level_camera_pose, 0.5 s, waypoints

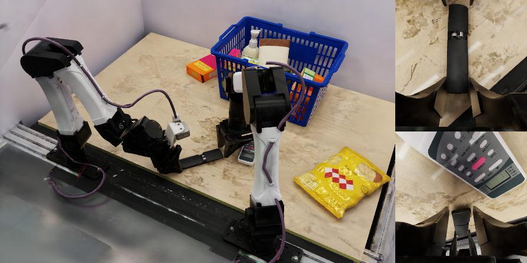R 89 927 926, 0 100 -3, 35 -3 -94, 45. L -60 931 867, 76 57 30, 37 1 -93, 38. Camera 950, 0 68 74, 100 0 0
R522732481500600497535497406045 L485733467576557530537501407038

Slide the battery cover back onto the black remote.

R523732482500600498536498407045 L485733467576557530537501407000
